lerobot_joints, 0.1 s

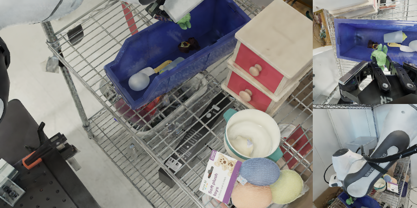R joints 3 39 14 -93 -22 144 -62, 729 185 181, 25 -1 -97, -97 -2 -25, 28. Camera 328 -250 885, 27 36 -89, 79 -61 0
{"j1.pos": 3.3, "j2.pos": 39.0, "j3.pos": 13.8, "j4.pos": -93.2, "j5.pos": -21.6, "j6.pos": 143.5, "j7.pos": -61.7, "grip.pos": 31}

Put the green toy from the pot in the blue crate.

{"j1.pos": 8.2, "j2.pos": 45.3, "j3.pos": 7.0, "j4.pos": -88.3, "j5.pos": -28.1, "j6.pos": 149.7, "j7.pos": -55.6, "grip.pos": 11}
